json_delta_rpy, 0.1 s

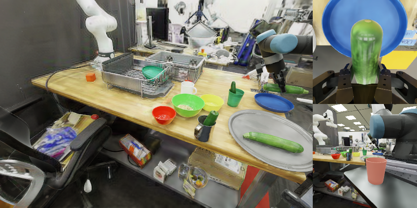R 509 -402 106, -46 -32 -83, 57 -82 0, 39. Camera 181 519 454, 74 -39 -54, -46 -89 2

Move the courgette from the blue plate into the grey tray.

{"arm": {"position": {"x": -0.5, "y": 3.3, "z": 0.1}, "grip": 0.00}}
